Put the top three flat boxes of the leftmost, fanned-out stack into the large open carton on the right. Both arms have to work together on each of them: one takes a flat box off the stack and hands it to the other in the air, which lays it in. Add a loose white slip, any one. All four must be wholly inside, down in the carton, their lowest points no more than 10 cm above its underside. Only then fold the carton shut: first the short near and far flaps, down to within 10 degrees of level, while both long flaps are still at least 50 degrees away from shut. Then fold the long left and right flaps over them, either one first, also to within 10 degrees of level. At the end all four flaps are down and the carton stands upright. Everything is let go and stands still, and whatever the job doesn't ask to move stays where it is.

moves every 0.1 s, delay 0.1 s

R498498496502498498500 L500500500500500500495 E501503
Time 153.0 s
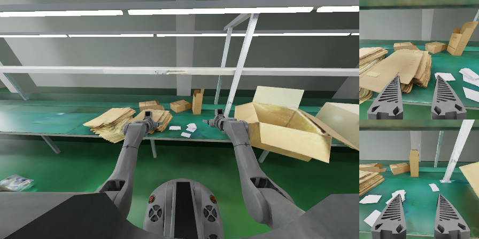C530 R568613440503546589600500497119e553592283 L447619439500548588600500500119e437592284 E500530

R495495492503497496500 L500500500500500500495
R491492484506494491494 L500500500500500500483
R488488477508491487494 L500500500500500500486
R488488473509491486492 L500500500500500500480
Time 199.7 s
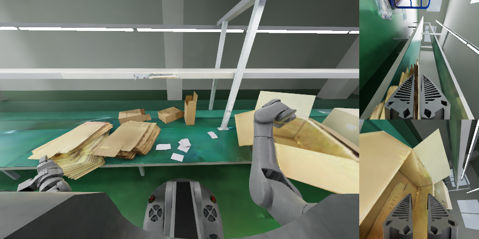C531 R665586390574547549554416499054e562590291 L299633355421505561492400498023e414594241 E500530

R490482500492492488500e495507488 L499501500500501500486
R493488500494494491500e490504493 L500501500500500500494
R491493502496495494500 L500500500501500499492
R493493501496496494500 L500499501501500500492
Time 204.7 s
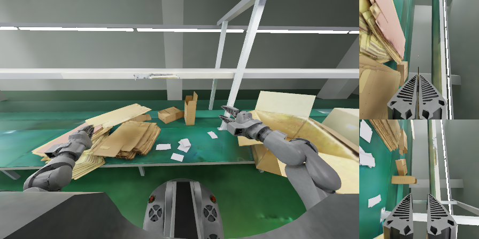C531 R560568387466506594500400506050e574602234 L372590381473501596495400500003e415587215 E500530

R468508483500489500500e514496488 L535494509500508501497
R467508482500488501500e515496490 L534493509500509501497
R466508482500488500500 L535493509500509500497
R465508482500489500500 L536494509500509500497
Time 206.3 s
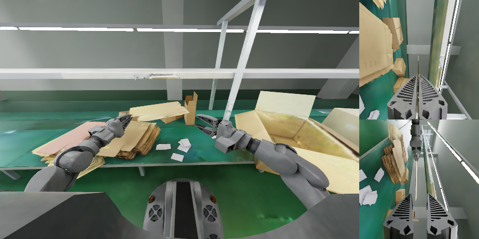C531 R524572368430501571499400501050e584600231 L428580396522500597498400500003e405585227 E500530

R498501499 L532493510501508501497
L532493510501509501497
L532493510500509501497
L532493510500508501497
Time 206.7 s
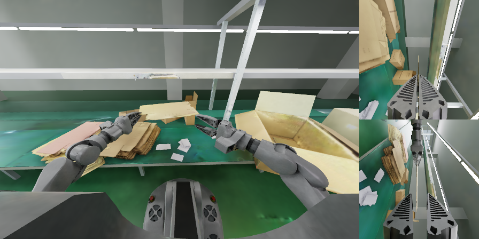C531 R524572368430501571500400501050e584600231 L442578399535500594499400500003e403584235 E500530

L533492510500508501497
L531492509500508500497
L526493508501507500497
L519495507501505501497
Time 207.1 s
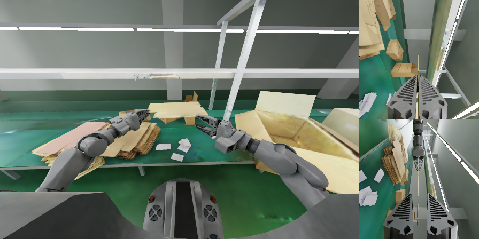C531 R524572368430501571500400501050e584600231 L455575403545500589499400500003e401584243 E500530

L515495506500504501497
L514496505500504500497
L512497504500503500497
L509497503
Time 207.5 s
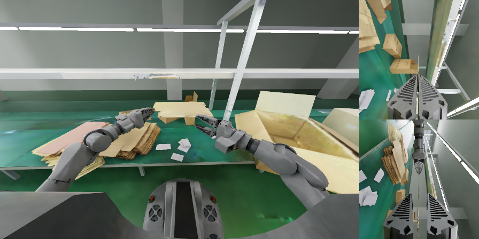C531 R524572368430501571500400501050e584600231 L461574405550499587500400499003e401583248 E500530

L508499502500502500497
L506499502
L505498502500502500497
L506499502
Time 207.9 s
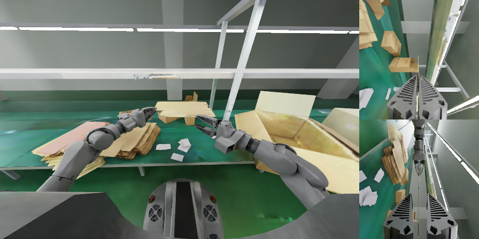C531 R524572368430501571500400501050e584600231 L464573405552499586500400499003e401583250 E500530

L506499502
L505500502500501500497
L502500502
hold
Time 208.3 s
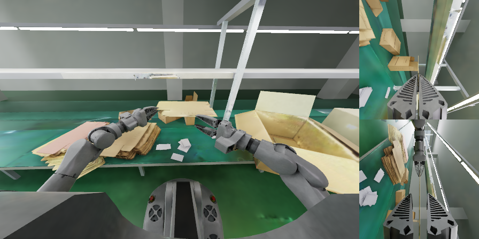C531 R524572368430501571500400501050e584600232 L465573406553499585499400499003e401583251 E500530

hold
hold
R497500503
R494500506
R489500516
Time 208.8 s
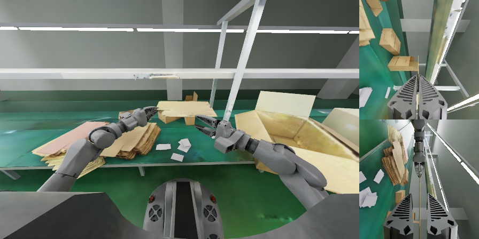C531 R521572368429500570500400501050e583600233 L466573406553499585499400499003e401583251 E500530

R485501523
R484498526501502501492
R485498526501502501492
R492497518
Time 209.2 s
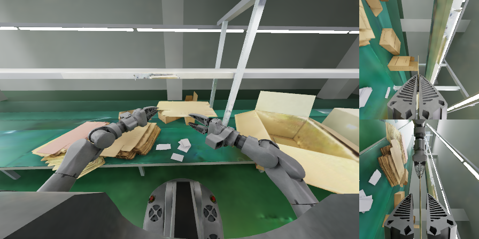C531 R513573376429500570501400501042e580602239 L466573406553499585499400499003e401583251 E500530

R495496516500501500494
R493499516500501500494
R493499516
R497498511
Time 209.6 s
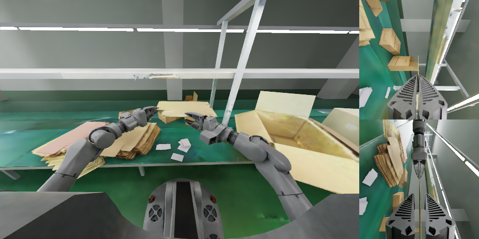C531 R509573380428500570501400501036e577603244 L466573406553499585499400499003e401583251 E500530

R499498510500501500492
R498500510500501499492
R498500510
R498500509
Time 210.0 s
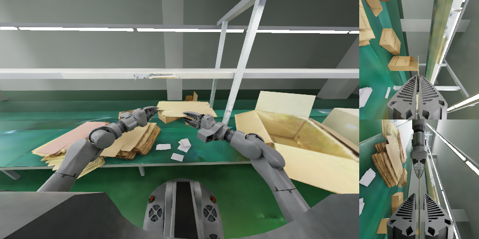C531 R507572382428500570501400500027e576603247 L466573406553499585499400499003e401583251 E500530

R498500508
R500500507
R501501507
R500501508
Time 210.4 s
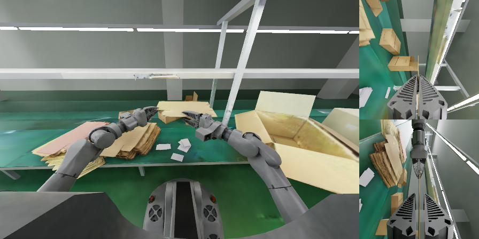C531 R506572384428500570501400500027e575603248 L466573406553499585499400499003e401583251 E500530

R500500506
R502500505500502500472
R503501504500502500472
R502500503500501500493
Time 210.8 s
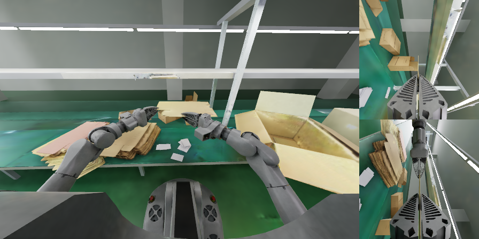C531 R505572385429500570501400500005e574603249 L466573406553499585499400499003e401583251 E500530

R502500503500501500495
R502500503500501500495
R502500502500501500495
R502500502
R502500501
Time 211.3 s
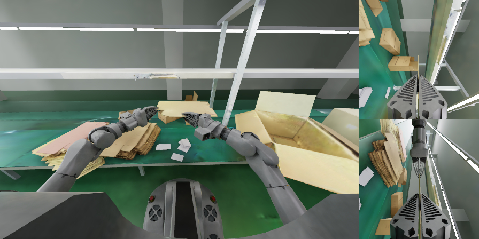C531 R506572385429500571501400500005e574603249 L466573406553499585499400499003e401583252 E500530

hold
hold
L499500500500500500514
L499500500500500500506
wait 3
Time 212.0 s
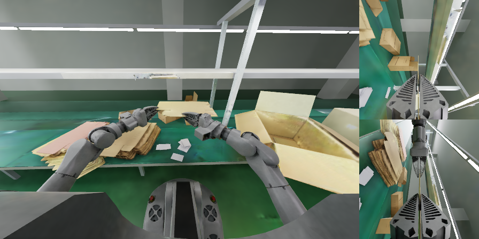C531 R506572385430500571501400500005e574603249 L465573406553499585500400499009e401583251 E500530

hold
hold
L499500499500500500515
L499500497500500500515
L492500486500500500510
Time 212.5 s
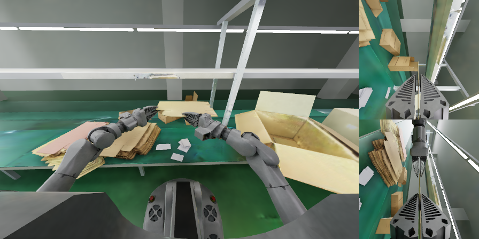C531 R506572385430500571501400500005e574603249 L465573406553499585500400499021e400583249 E500530

L486499475
R508500498500502500495 L484504471499500501500
R516500496500504500495 L483506473
R525501494499507500495 L480509479497497501500
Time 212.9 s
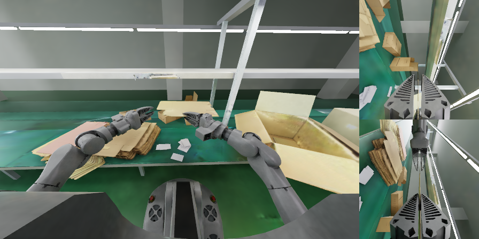C531 R509572384431499573501400500005e574603246 L456573396552499585500400499023e399581240 E500530

R532502493498509501495 L476511484496495502500
R534504492498510501495 L471512489496494502500
R534505492498510500495 L469513493496493503500
R534503492499510500495 L469513494495492503500
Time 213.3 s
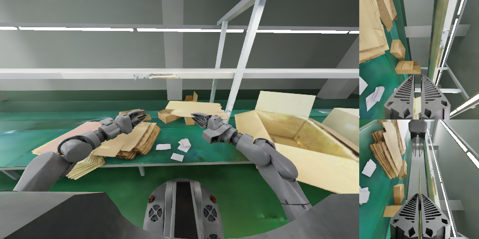C531 R523571381441500581501400501005e573602235 L445576391545505589504400504023e398579231 E500530

R534503492499510501495 L468513494495492503500
R535503491498510501495 L467513494496492503500
R536503492498510501495e500493473 L467514494496492503500
R535503492498510501495e500493474 L467514494496492503500
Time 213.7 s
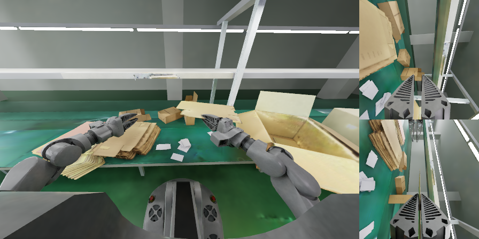C531 R537571378453500588502400501005e571600225 L431581389534512593507401510023e398577225 E500530

R535504492498510500495 L467513494496492503500
R535503491499510500495 L467512494496492503500
R536502491499510501495 L467512494495492503500
R536503492499510501495 L466512494495492503500
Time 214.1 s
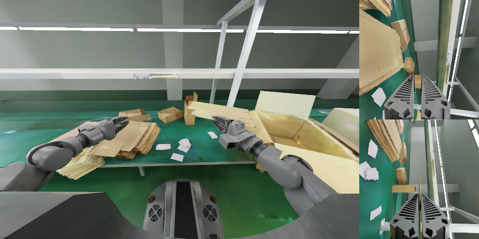C531 R551572374466501594502400502005e570598216 L417585387523519596510402517023e399576220 E500530

R536503492499510501495 L466512494496492504500
R536502492498510501495 L466512493496492504500
R537502492498510501495 L467512493496492503500
R537503494499511501495 L466512494496492503500
